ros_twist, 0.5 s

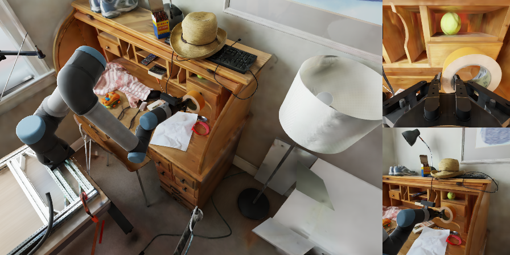R 609 -389 183, 96 0 -28, 0 -100 0, 22. Camera -41 -915 1024, 49 36 -79, 59 -80 0

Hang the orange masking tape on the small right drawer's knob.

twist: {linear: {x: 0.003, y: 0.001, z: -0.001}, angular: {x: 0.00, y: 0.00, z: 0.00}}
gripper: {position: 0.000}
